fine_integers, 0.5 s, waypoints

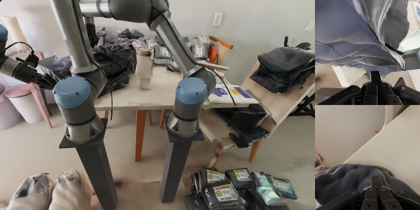R 637 305 175, 4 5 -100, 76 -64 -1, 0. L 211 377 104, 11 -79 -61, -40 -60 70, 0. Camera -474 -13 497, 80 -13 -59, -12 -99 6
63697,30537,17511,-28190,-13112,-829,0,21118,37672,10389,22108,-4036,3498,0

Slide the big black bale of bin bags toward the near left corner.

64417,29294,17671,-28250,-13091,-800,40,21719,37061,10684,22065,-3978,3598,13
